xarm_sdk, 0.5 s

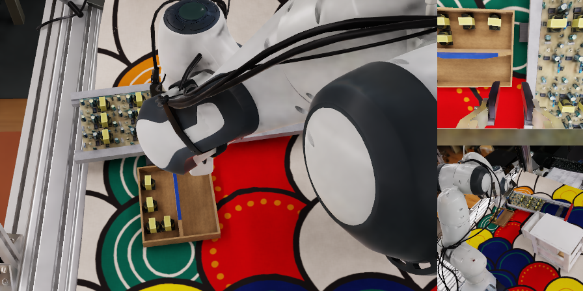R 508 221 89, 6 1 -100, 99 15 6, 27. Camera -7 207 892, 54 -3 -84, -2 -100 2
arm.set_servo_cartesian([508.5, 220.8, 88.7, 176.6, -0.1, 98.4])
arm.set_gripper_position(283)

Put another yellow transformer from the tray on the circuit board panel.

arm.set_servo_cartesian([437.7, 247.8, 82.0, 178.4, -0.1, 97.6])
arm.set_gripper_position(292)
